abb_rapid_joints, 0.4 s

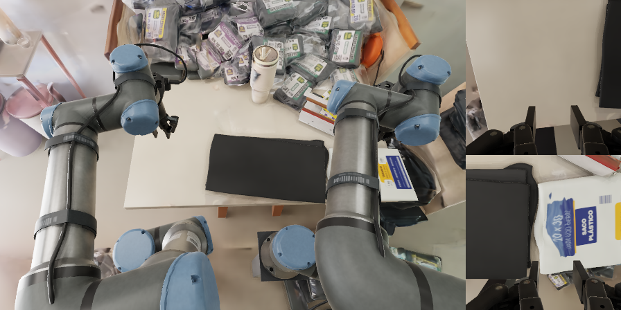R joints -111 -76 -115 -79 90 -15, 306 -476 252, 0 0 -100, -11 -99 0, 35. L joints -76 -68 -120 -82 90 20, 352 171 253, 0 0 -100, -11 -99 0, 36. Camera -95 -39 964, 46 -2 -89, -3 -100 1
T_ROB_R: MoveAbsJ [-110.8,-75.7,-115.1,-79.4,90.4,-15.1], vmax, fine, tool0;
T_ROB_R: g_MoveTo 35.3;
T_ROB_L: MoveAbsJ [-76.1,-68.5,-119.9,-81.6,90.1,19.6], vmax, fine, tool0;
T_ROB_L: g_MoveTo 35.7;

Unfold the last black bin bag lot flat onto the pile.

Stop;
